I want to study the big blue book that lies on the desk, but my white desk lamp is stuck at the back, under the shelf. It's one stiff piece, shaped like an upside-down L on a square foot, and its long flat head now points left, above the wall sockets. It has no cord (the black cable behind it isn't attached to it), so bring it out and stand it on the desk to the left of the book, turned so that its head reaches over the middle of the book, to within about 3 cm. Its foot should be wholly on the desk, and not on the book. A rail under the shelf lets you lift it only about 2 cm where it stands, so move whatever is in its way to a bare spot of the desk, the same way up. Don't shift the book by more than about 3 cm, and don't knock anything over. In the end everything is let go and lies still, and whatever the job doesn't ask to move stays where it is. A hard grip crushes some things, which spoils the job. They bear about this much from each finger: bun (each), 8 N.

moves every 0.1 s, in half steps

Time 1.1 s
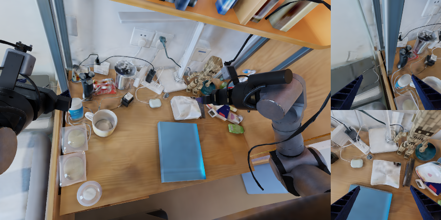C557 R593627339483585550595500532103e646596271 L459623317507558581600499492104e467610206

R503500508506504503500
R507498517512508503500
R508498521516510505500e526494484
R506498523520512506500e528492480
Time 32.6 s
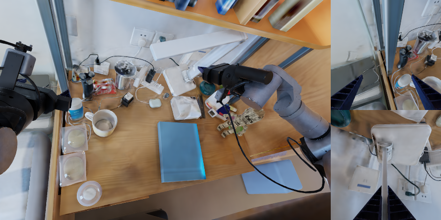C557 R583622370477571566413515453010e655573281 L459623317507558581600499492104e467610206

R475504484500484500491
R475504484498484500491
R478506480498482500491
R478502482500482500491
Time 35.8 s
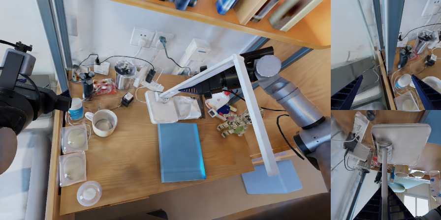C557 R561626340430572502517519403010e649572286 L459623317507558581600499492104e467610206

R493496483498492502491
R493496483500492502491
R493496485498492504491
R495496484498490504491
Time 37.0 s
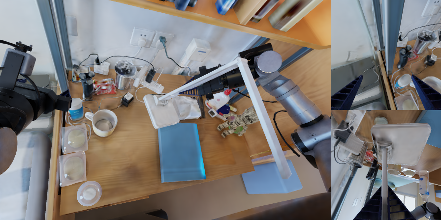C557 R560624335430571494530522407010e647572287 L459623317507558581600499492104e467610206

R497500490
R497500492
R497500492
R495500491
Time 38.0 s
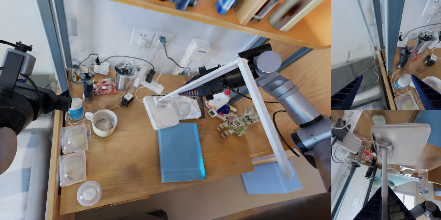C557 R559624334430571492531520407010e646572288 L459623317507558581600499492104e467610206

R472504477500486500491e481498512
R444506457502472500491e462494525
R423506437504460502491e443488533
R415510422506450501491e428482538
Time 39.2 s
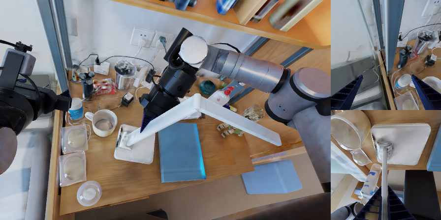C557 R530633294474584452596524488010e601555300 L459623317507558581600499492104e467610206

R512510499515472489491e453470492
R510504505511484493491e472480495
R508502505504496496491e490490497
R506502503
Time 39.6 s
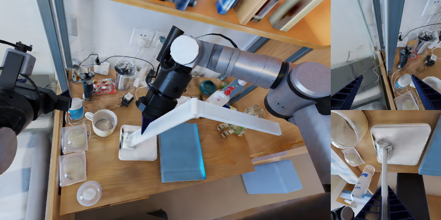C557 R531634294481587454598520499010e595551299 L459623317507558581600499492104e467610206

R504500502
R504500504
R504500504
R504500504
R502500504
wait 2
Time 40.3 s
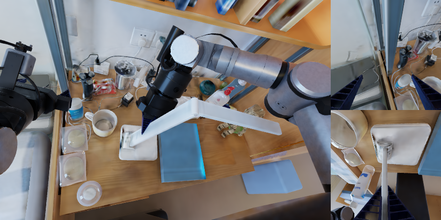C557 R532634294481587454598520499010e595551299 L459623317507558581600499492104e467610206

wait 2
R502510500500498498491
R502518498
R502524498498498498491
R502524498498498498491
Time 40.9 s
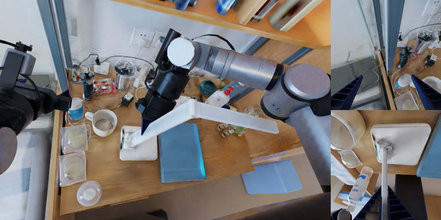C557 R532637294483587454598519501010e593553298 L459623317507558581600499492104e467610206

R502522500
R502520498498498498491
R500520498
R500518498
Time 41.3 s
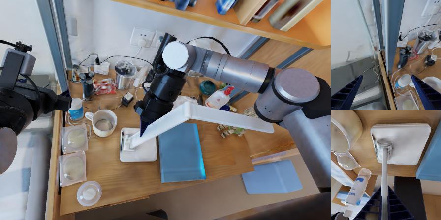C557 R532641294485587453598518502010e591556298 L459623317507558581600499492104e467610206

R500510500500500500531
R500504500500500500531
R500504498500500500523
R500504498500500500505
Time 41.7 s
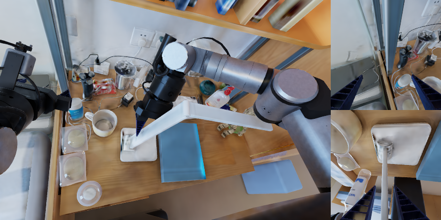C557 R532641294485587453598518501039e591556297 L459623317507558581600499492104e467610206

hold
hold
hold
R501500506502500498517
R501496514504500498517
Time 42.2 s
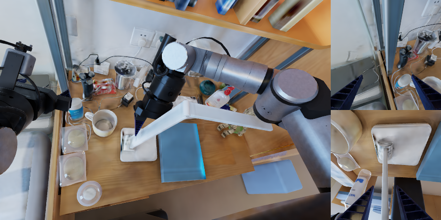C557 R532641295485587454598518502050e591556297 L459623317507558581600499492104e467610206

R501494516504500500509
R501494516504502500518
R501496514504502500517
R501496516504500498509
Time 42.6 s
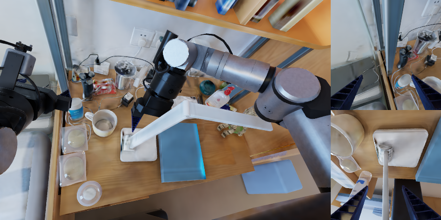C557 R532640297484588456598518502070e591555297 L459623317507558581600499492104e467610206

R501496514
R501496512504500500517
R501496512504502500517
R501496510502502500509
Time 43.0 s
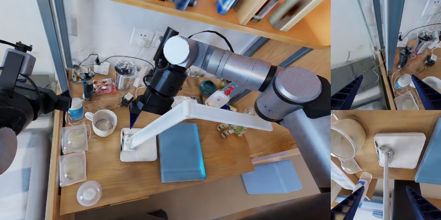C557 R532639299484589458598518502086e590555297 L459623317507558581600499492104e467610206

R501496510
R501496512502500500500
R501498510
R499498508504500500517
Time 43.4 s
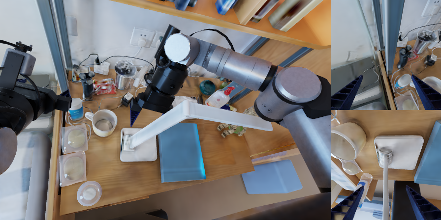C557 R532639301484590459598518501087e590555297 L459623317507558581600499492104e467610206

R499496508504500498517
R501494508502500498509
R503498510
R501498510502502500500
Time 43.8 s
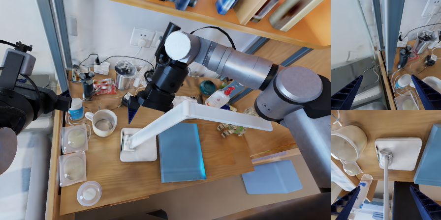C557 R532638303484590460598518502102e589554297 L459623317507558581600499492104e467610206

R501498508
R501498506
R502500504
hold
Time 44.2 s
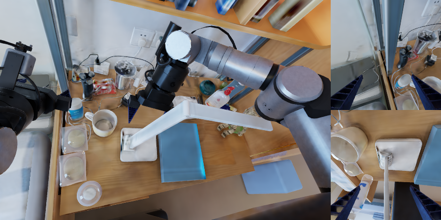C557 R532638303484591461598518501102e590554297 L459623317507558581600499492104e467610206

hold
hold
hold
hold
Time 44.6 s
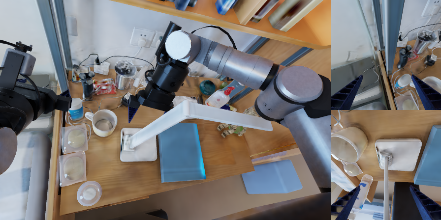C557 R532638303484591461598518501102e590554297 L459623317507558581600499492104e467610206

hold
hold
hold
hold
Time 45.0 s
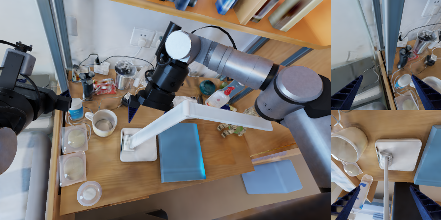C557 R532638303484591461598518501102e590554297 L459623317507558581600499492104e467610206

hold
hold
hold
hold
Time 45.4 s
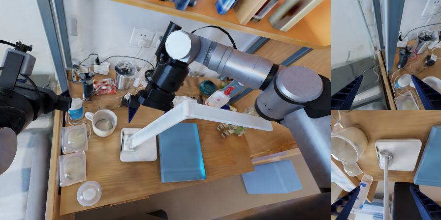C557 R532638303484591461598518501102e590554297 L459623317507558581600499492104e467610206

done
